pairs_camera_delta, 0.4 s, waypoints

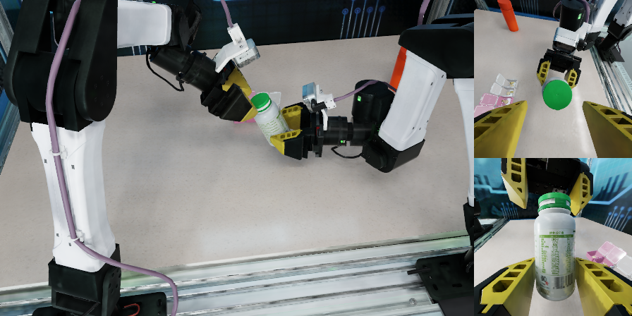R 79 -55 822, -99 -3 14, 12 -72 68, 49. L 21 -105 776, 80 42 43, 12 59 -80, 78. Camera 620, -1 -71 -70

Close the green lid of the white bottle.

R: position x=+2 y=+11 z=+5 rotation rx=-2.9 ry=+1.4 rz=-1.4 grip=-14 | L: position x=-5 y=-9 z=-14 rotation rx=+0.6 ry=+1.0 rz=-0.3 grip=+1
